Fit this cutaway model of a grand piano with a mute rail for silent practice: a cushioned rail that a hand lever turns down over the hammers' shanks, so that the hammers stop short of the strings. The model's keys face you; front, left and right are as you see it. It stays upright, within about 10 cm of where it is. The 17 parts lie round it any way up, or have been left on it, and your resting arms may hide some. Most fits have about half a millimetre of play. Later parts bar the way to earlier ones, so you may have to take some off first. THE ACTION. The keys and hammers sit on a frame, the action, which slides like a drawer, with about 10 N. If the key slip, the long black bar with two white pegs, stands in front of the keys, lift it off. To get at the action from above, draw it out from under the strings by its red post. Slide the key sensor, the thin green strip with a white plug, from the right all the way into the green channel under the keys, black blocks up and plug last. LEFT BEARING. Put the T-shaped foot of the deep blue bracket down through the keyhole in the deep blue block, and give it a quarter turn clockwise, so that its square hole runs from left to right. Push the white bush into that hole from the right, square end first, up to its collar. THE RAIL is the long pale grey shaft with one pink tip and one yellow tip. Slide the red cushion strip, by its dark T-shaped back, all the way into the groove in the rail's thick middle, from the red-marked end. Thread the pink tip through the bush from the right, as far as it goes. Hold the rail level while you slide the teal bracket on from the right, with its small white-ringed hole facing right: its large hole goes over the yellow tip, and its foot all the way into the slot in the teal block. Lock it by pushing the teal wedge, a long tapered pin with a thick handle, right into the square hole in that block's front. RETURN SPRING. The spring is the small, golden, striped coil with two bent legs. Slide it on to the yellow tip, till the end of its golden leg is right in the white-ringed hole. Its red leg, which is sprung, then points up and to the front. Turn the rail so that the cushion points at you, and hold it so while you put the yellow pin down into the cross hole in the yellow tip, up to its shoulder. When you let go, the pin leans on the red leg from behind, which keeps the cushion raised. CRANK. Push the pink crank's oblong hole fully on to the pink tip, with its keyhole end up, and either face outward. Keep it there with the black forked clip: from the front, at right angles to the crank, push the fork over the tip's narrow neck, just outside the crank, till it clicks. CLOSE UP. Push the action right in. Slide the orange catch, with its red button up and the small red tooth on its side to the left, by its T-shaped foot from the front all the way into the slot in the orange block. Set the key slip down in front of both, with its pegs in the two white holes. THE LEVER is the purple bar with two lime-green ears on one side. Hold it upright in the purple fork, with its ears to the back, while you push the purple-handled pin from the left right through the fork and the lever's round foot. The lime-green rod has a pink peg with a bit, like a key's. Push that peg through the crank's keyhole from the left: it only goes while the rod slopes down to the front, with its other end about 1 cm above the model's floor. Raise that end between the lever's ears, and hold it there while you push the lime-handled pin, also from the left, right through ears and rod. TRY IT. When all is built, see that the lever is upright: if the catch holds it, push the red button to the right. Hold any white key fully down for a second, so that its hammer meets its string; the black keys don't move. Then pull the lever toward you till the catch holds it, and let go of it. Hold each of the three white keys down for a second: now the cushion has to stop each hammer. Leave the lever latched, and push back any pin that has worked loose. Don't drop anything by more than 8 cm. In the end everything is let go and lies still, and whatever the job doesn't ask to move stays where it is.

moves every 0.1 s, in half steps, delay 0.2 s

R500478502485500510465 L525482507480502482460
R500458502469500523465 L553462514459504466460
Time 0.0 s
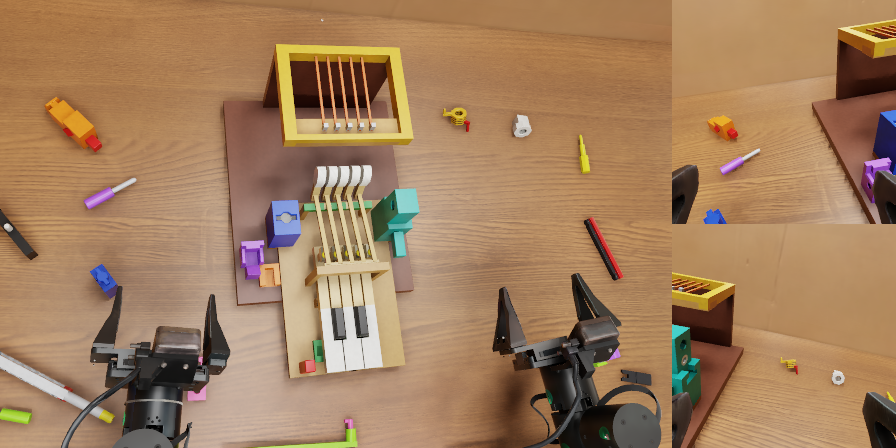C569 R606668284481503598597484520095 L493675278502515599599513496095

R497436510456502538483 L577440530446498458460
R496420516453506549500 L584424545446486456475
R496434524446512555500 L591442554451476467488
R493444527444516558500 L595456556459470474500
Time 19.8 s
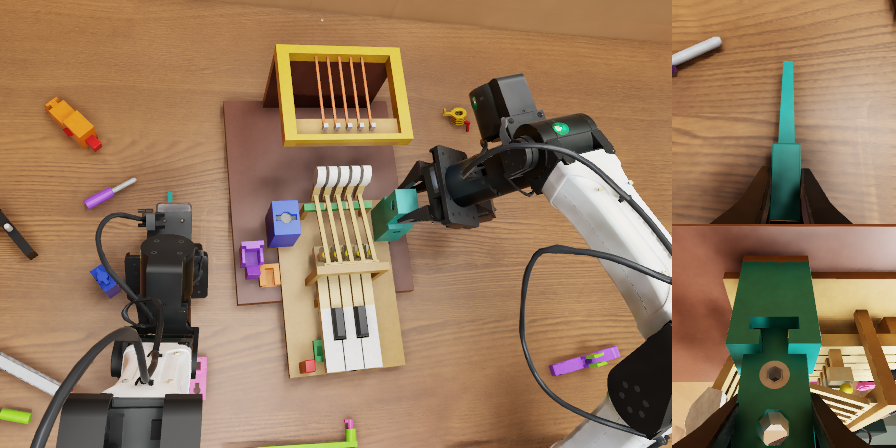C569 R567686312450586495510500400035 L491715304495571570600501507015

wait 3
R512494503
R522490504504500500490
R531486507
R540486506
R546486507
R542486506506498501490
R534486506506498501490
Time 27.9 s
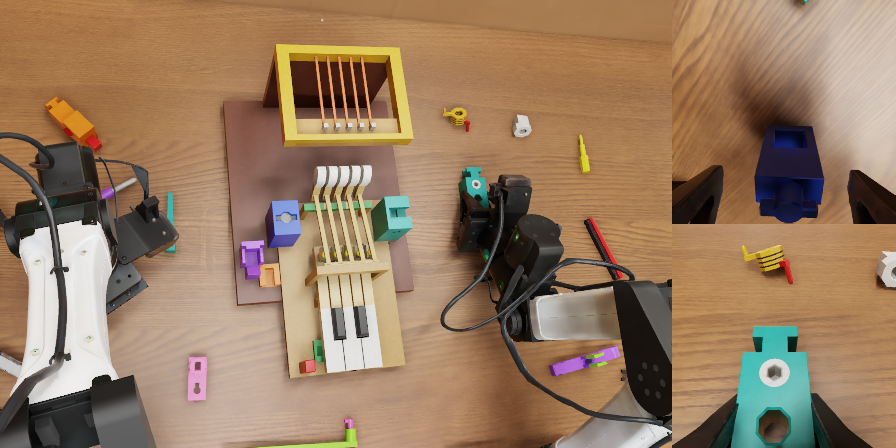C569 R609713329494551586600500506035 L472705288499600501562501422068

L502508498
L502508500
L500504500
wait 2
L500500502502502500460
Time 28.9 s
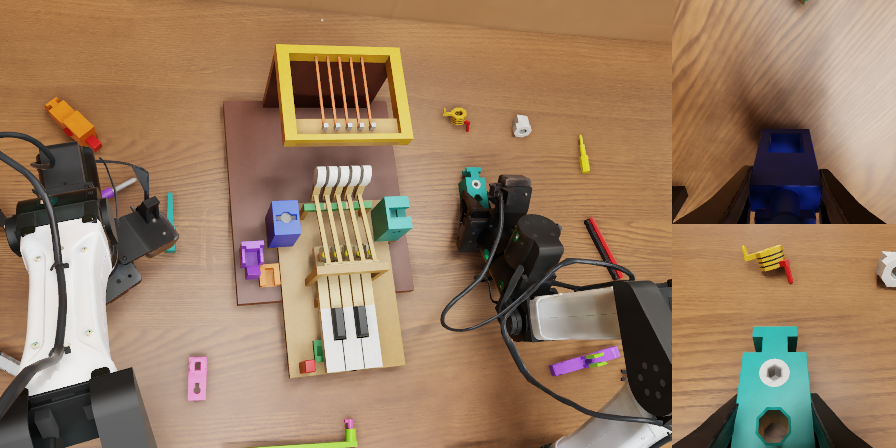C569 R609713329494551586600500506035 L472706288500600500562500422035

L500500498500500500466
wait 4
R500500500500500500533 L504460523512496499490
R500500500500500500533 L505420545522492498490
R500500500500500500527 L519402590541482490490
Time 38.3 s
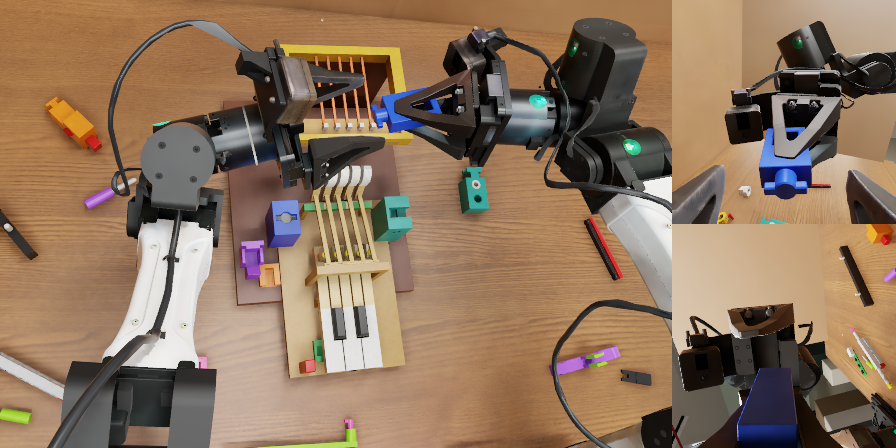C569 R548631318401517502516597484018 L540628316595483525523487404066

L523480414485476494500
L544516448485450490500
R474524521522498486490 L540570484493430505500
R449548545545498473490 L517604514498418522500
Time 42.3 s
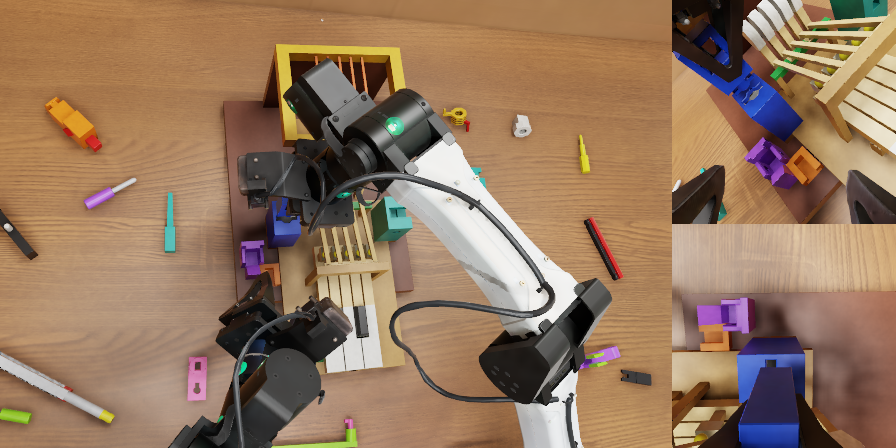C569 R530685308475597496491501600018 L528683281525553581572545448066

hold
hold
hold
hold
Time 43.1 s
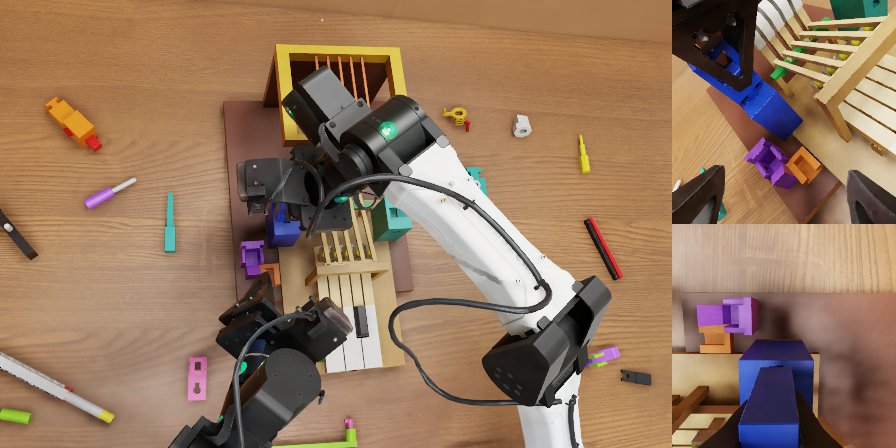C569 R530686307474596495489502599018 L528683281525553581572545448066

R500496500
R500496500
R500496500
R500496500
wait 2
R500502500
R500508500
R500514500
R500514500
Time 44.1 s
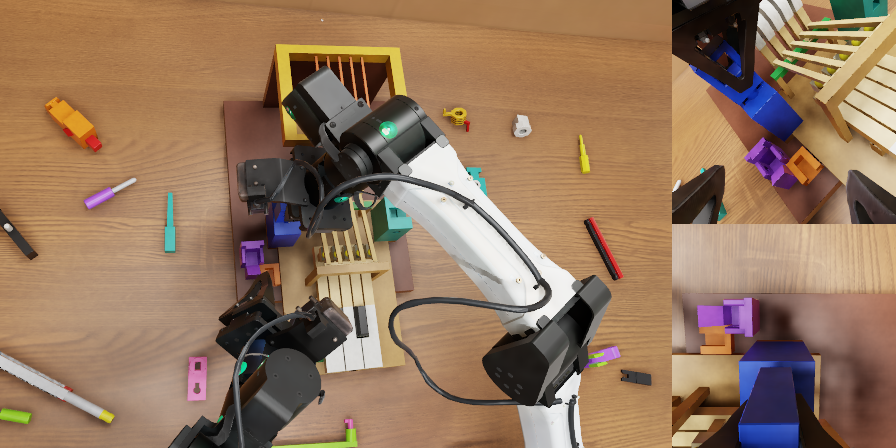C569 R530687307473596495489502599018 L528683281525553581572545448066

R502506500
hold
hold
hold
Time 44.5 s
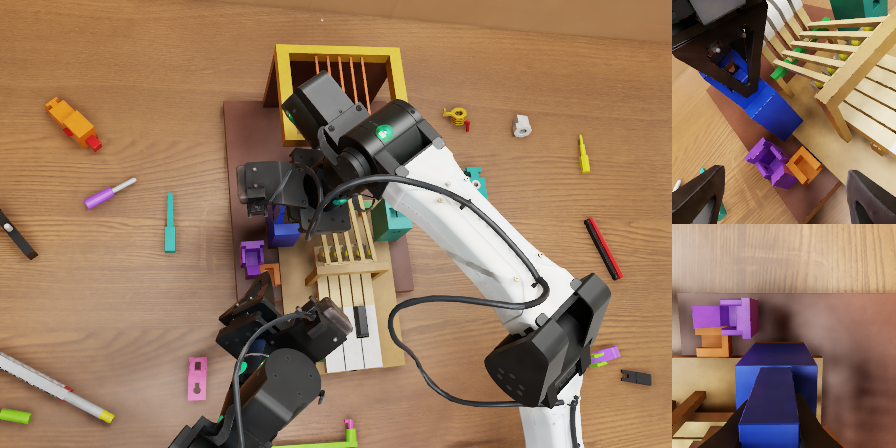C569 R530689307473596495489502599018 L528683281525553581572545448066

R498504498500516498490
R496504496500532498490
R498504496500546498490
R500506498498554496490
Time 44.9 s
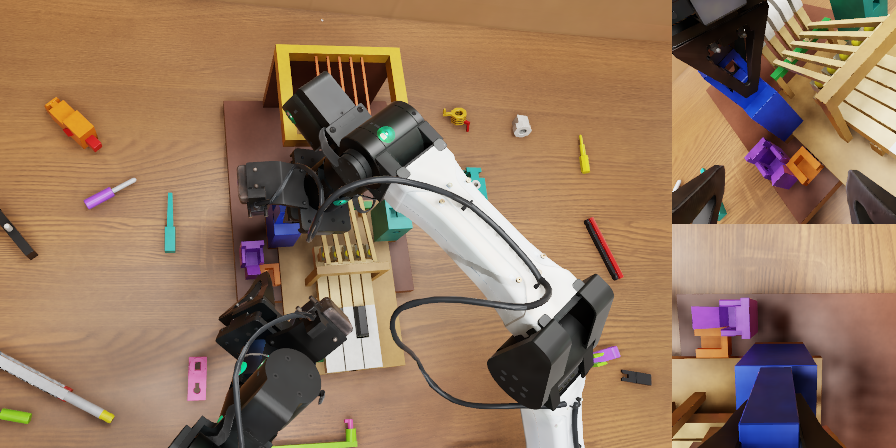C569 R529689307472596496494502600018 L528683281525553581572545448066

R500506498499558494490
R500506500499560494490
R500506500496562496490
R500506498496562496490
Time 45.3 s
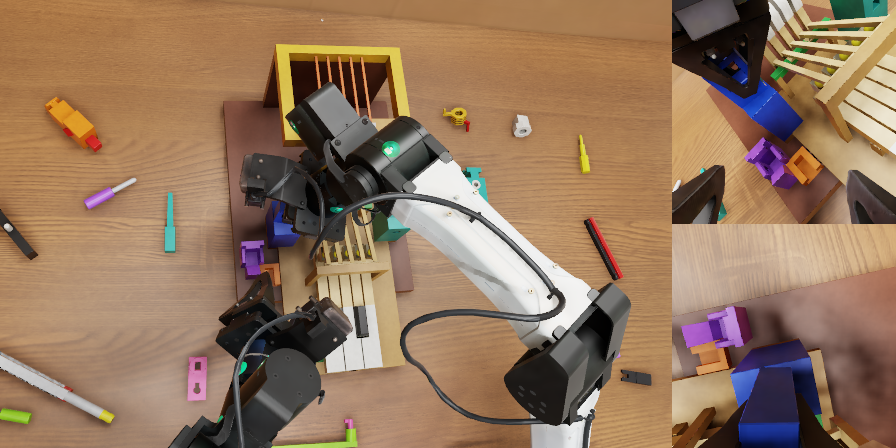C569 R529689307471596504518502598018 L528683281525553581572545448066

R500506498496562496490
R502506498498564496490
R500506498498564496490
R500506498498564496490
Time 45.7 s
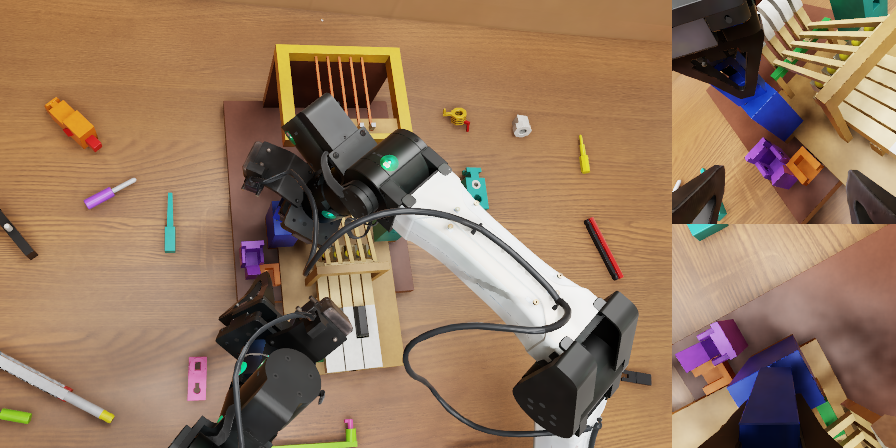C569 R529689307473596510544503590018 L528683281525553581572545448066

R500506498498562496490
R500506498498562496490
R500506498498562496490
R500506498500562496490
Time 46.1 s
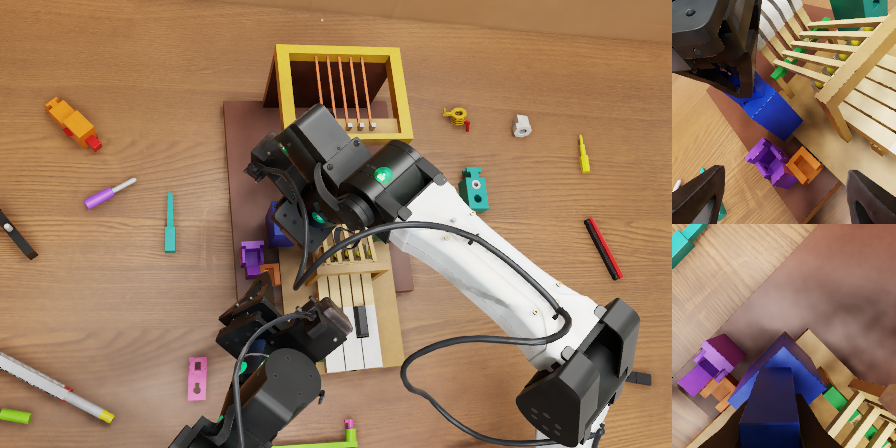C569 R529689307477596515565504576018 L528683281525553581572545448066

R500506498500560496490
R500506498500560496490
R500506498500562496490
R498504500500562496490
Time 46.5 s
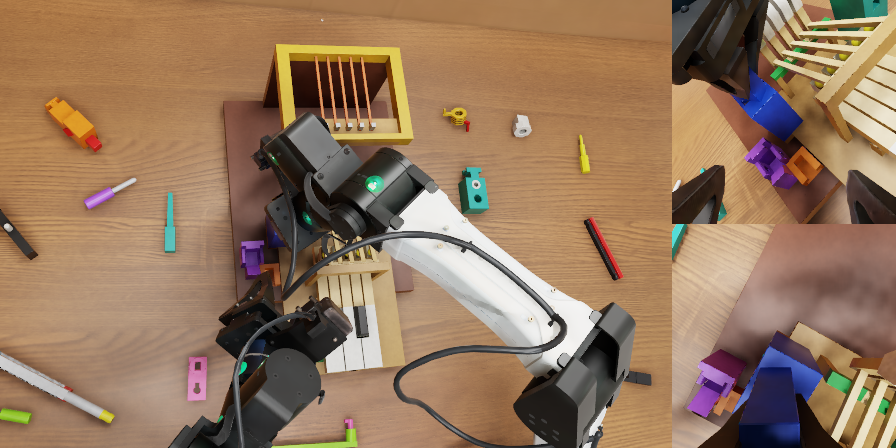C569 R529689307482596520584504555018 L528683281525553581572545448066

R496504500500560496490
R494504499500560496490
R494504499500560496490
R494504499500562496490
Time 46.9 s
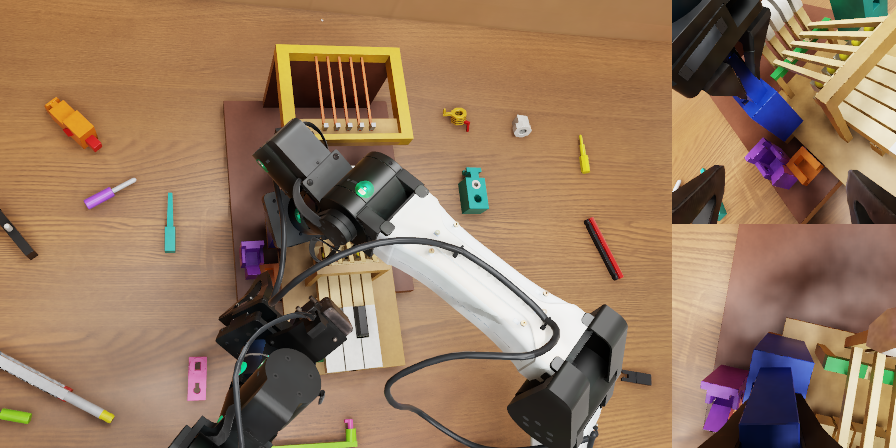C569 R529689307488596524595505530018 L528683281525553581572545448066

R498504502502536496490
R500504504502512498490
R500504504
R500506502
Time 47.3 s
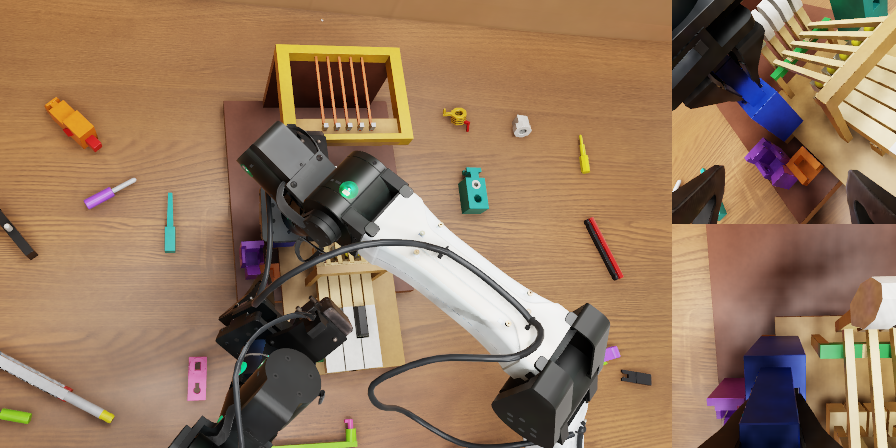C569 R529689307494597525600504509018 L528683281525553581572545448066

R502506500
R502506500
R502506500
R502506500
R502506502
R500504502
R498504502
R498504502
R500504502
R500504502
R500504502
R498504502500500498533
R500504502500500498533
R500502504502500500524
R498496504
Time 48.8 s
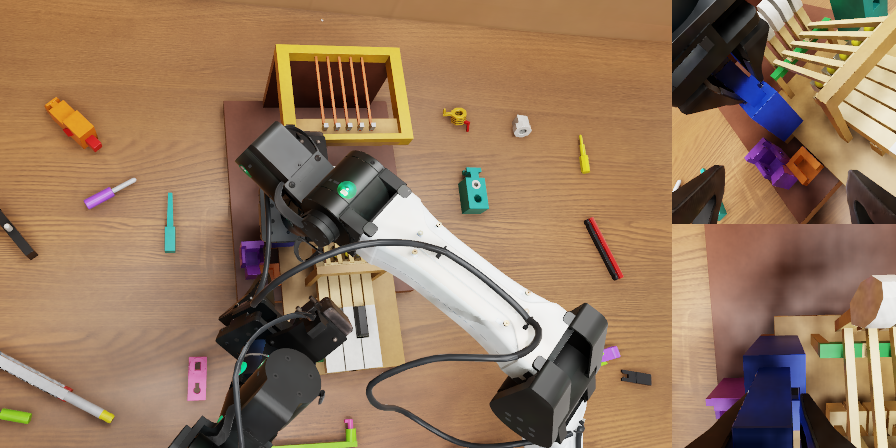C569 R529690307496597524600503508049 L528683281525553581573545448066

R500494502
R500494502
R500494500
R500494500
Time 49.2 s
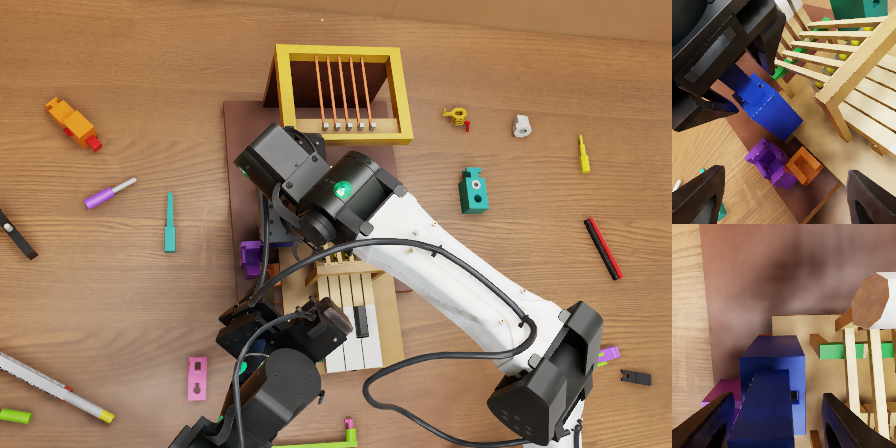C569 R529690307496597525600502508050 L528683281525553581573545448066

R498450500503498506500
R494408497507496511500
R495380528520486524500
R496370556532474540500
R507362569544464541500
R533372572547460533500
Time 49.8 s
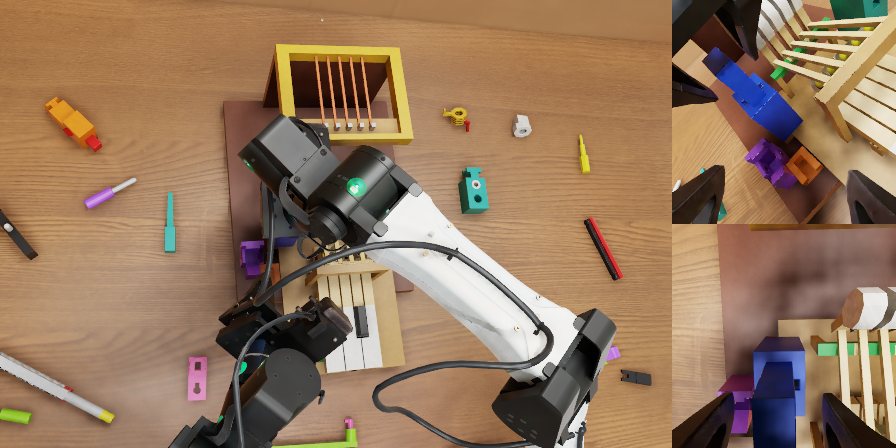C569 R526678311484593534598512513050 L528683281525553581572545448066

R545388567552460523500
R550398560553460516500
R574428558548468505500
R592454564542478498500
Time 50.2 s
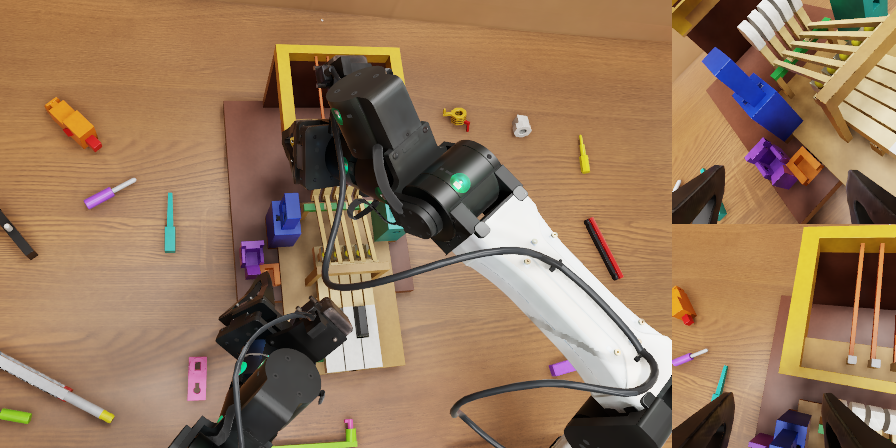C569 R530659325463575554592524530050 L528683281525553581573545448066

R610494562531488491500
R615520558521496488500
R614540548511500487500
R614546542507504489500
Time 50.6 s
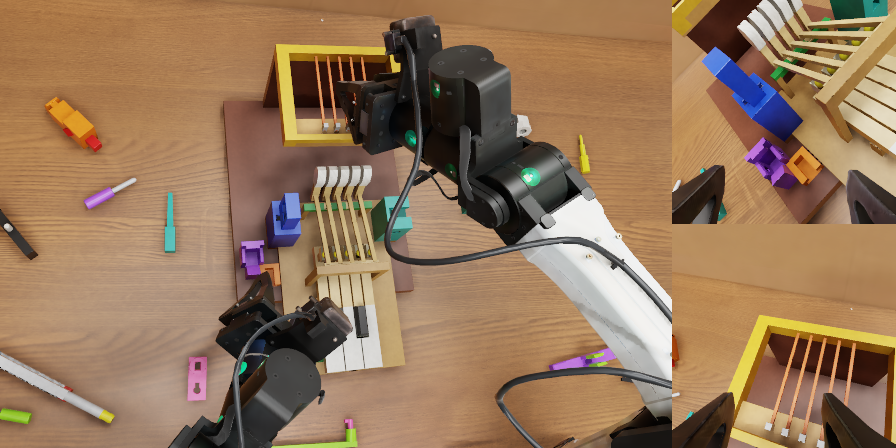C569 R546652338459560569590517539050 L528683281525553581573545448066

R613548534503506490500
R614550528501508492500
R614554522501510492500
R615558518499512494500
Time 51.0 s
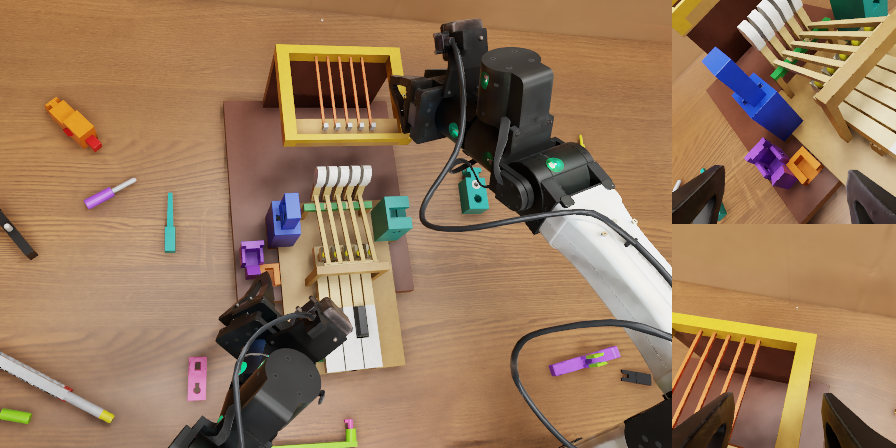C569 R568663348469560574594509531050 L528683281525553581573545448066

R618564508495512493500
R618564504495512493500
R619570498495512493500
R617574492493512493500
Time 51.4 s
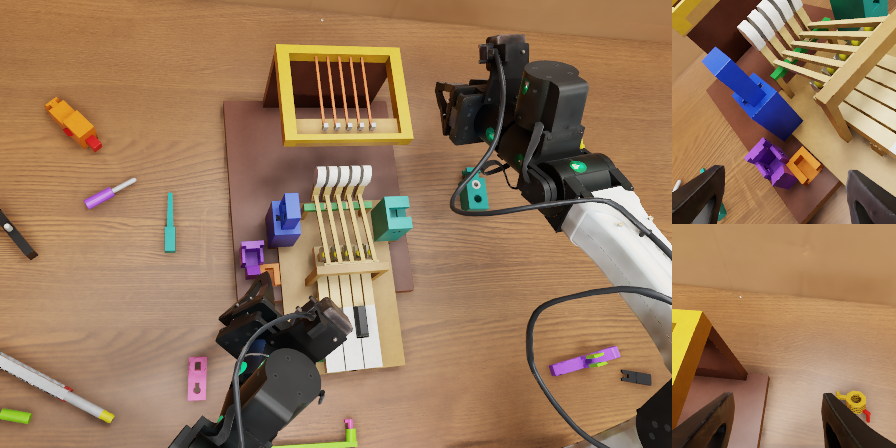C569 R586671351479561576597506521050 L528683281525553581573545448066

R616580484490512495500
R617582480490512495500
R615588474488512495500
R612596469486512495500
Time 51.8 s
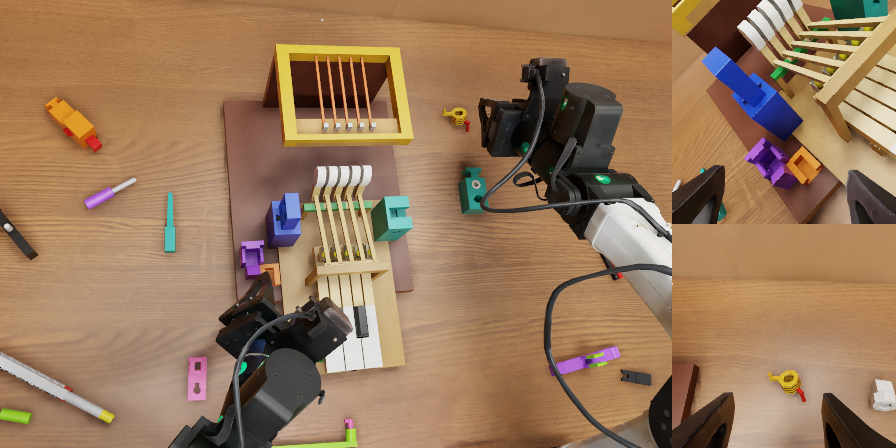C569 R606681351490562578599503510050 L528683281525553581573545448066

R606600467486512497500
R602600466486512497500
R570592485488506499500
R542582504490500501500
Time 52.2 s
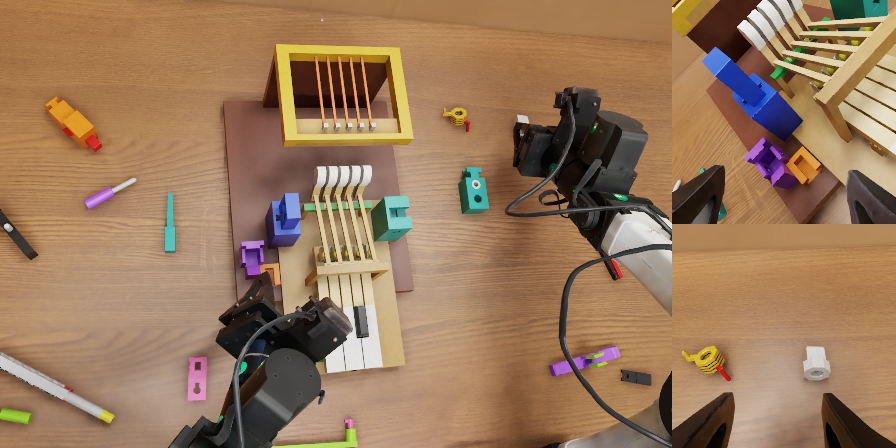C569 R626692348502565576600500498050 L528683281525553581573545448066

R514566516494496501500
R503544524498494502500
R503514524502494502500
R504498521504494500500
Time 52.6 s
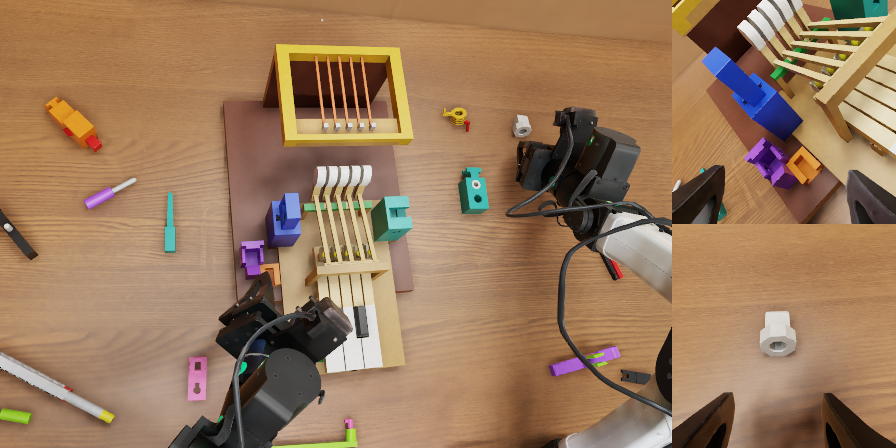C569 R633707348505569572600499494050 L528683281525553581573545448066

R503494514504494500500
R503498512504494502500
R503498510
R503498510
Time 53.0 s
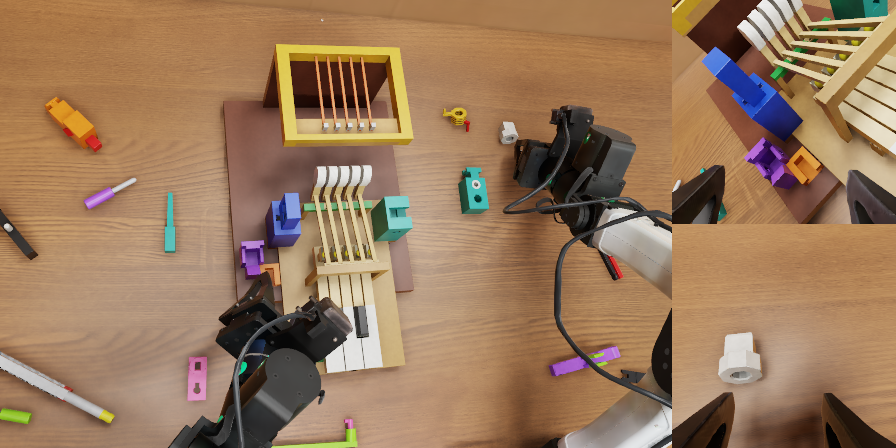C569 R633707349505569572600499494050 L528683281525553581573545448066

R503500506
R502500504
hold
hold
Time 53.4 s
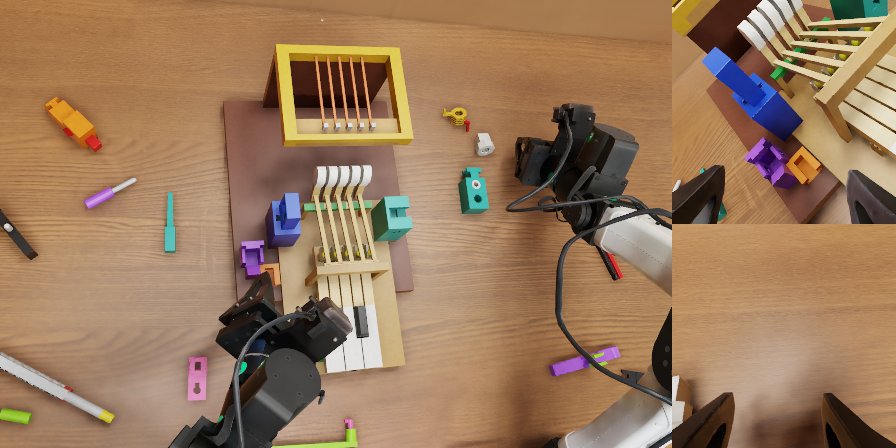C569 R634706350503568573600500496050 L528683281525553581573545448066

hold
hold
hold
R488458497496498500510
